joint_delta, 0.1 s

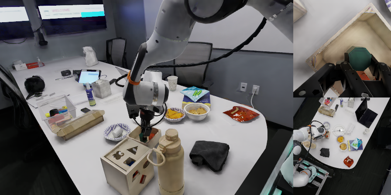R joints 25 46 -12 -111 54 158 85, 596 131 47, 10 21 -97, 88 -48 -1, 38. Camera 30 534 592, 71 -56 -43, -65 -75 -9

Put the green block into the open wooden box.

R481521521525517509471463
